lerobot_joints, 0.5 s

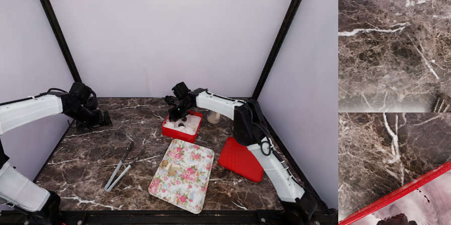R joints 41 146 131 -44 -7 2, 479 -8 56, 34 41 -85, 63 -77 -12, 23. L joints -9 86 64 -42 7 -22, 347 322 123, 39 -19 -90, 13 -96 26, 95. Camera -171 11 658, 76 0 -65, 0 -100 0
{"right_j1.pos": 40.5, "right_j2.pos": 146.2, "right_j3.pos": 131.5, "right_j4.pos": -43.6, "right_j5.pos": -6.7, "right_j6.pos": 2.2, "right_grip.pos": 24, "left_j1.pos": -9.1, "left_j2.pos": 86.4, "left_j3.pos": 63.9, "left_j4.pos": -42.3, "left_j5.pos": 6.9, "left_j6.pos": -21.7, "left_grip.pos": 100}

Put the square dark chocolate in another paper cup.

{"right_j1.pos": 40.5, "right_j2.pos": 146.5, "right_j3.pos": 131.3, "right_j4.pos": -42.8, "right_j5.pos": -6.5, "right_j6.pos": 2.2, "right_grip.pos": 12, "left_j1.pos": -9.1, "left_j2.pos": 86.4, "left_j3.pos": 63.9, "left_j4.pos": -42.3, "left_j5.pos": 6.9, "left_j6.pos": -21.7, "left_grip.pos": 100}
